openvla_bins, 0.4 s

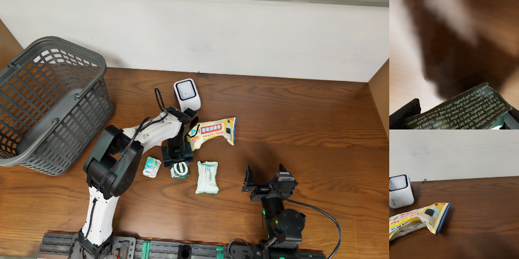R 208 116 692, -4 -84 54, 100 1 10, 98. L -58 136 855, 4 71 71, 97 -18 13, 57. Camera 847, 1 -48 -88

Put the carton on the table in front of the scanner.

128 128 128 128 128 128 255 128 129 128 127 129 128 233
